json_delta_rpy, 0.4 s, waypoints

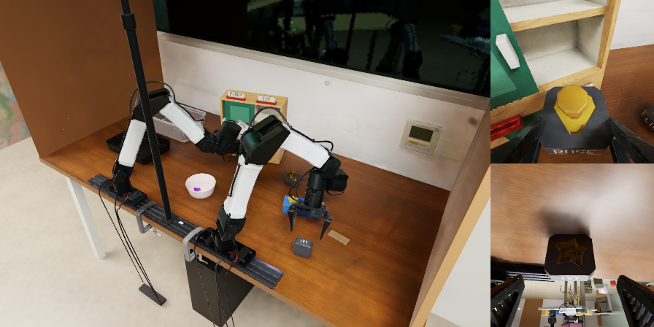R 166 -454 80, -48 -11 -87, 22 -98 1, 92. L 430 -67 137, 92 -14 -36, -16 -99 -4, 60. Camera -598 -742 901, 67 47 -57, 57 -82 -1

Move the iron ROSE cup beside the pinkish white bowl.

{"right": {"position": {"x": 0.1, "y": 0.1, "z": 0.0}, "rotation": {"roll": -0.1, "pitch": 0.0, "yaw": -0.1}}, "left": {"position": {"x": -39.9, "y": 79.2, "z": -35.9}, "rotation": {"roll": -0.6, "pitch": 0.0, "yaw": -33.1}, "grip": 0.21}}
